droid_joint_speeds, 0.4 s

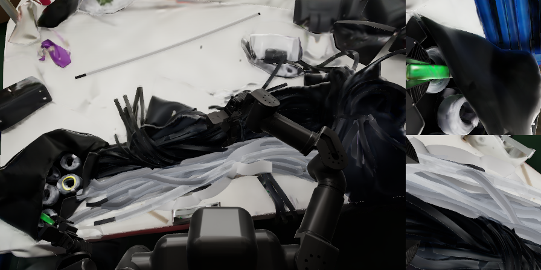R joints -93 -32 89 -85 -25 19 82, 476 -32 217, -23 36 -91, 85 53 0, 94. L joints 62 28 37 -121 66 0 42, 185 670 61, 47 76 -46, 85 -53 0, 24. Camera 43 50 1207, 42 -3 -91, -4 -100 1

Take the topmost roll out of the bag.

[0.00, 0.00, 0.00, 0.00, 0.00, 0.00, 0.00, 0.00, -0.01, -0.01, -0.01, 0.00, -0.01, -0.01, 0.00, 0.62]
